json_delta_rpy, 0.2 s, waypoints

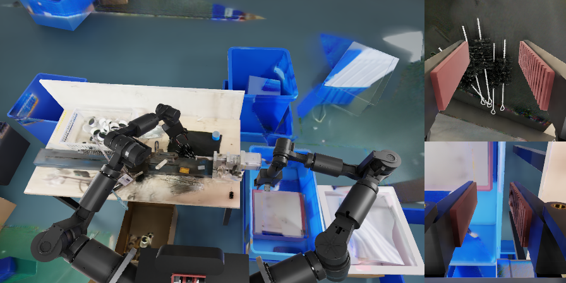R 395 -289 134, 11 0 -99, 0 100 0, 32. L 685 162 74, 15 -18 -97, 55 -80 23, 48. Camera -89 -45 1320, 53 2 -85, 6 -100 2

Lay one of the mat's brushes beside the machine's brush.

{"right": {"position": {"x": 0.0, "y": -0.2, "z": -0.1}, "rotation": {"roll": 0.0, "pitch": 0.0, "yaw": 0.1}}, "left": {"position": {"x": 0.1, "y": 19.7, "z": -14.3}, "rotation": {"roll": -1.5, "pitch": 0.2, "yaw": 5.6}, "grip": 0.56}}
